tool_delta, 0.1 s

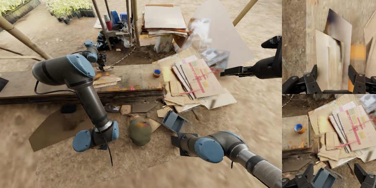R 454 342 262, 2 88 47, 100 1 -6, 88. L -470 736 689, 0 100 -1, 11 -1 -99, 68. Camera 770, -2 91 42, 100 2 0

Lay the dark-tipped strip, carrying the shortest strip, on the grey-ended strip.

L500499497500500500460
